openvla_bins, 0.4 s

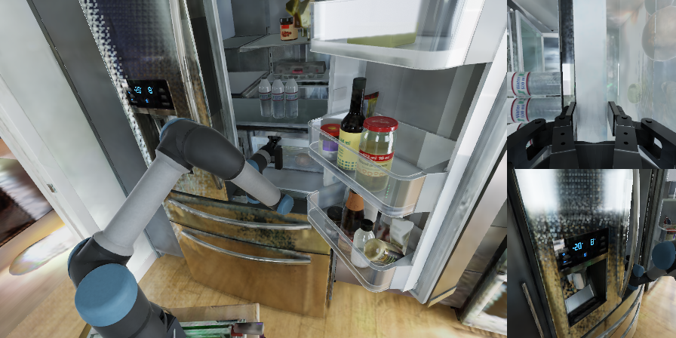R 116 -121 1160, 48 -47 74, 7 87 49, 34. Camera 705, -11 -83 -55

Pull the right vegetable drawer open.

106 163 78 128 128 128 65
